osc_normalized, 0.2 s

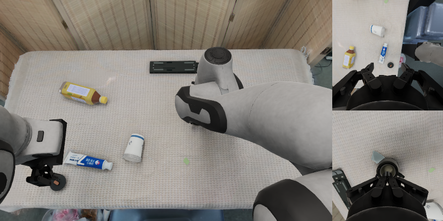R 540 -190 82, 0 0 -100, -95 31 0, 1. L 327 247 296, -1 0 -100, -100 -2 1, 85. Camera 209 -41 855, 39 -1 -92, -6 -100 -2

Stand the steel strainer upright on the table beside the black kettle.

[-0.001, -0.001, -0.064, 0.000, 0.000, 0.000, 1.00, 0.000, 0.000, 0.000, 0.000, 0.000, 0.000, -1.00]
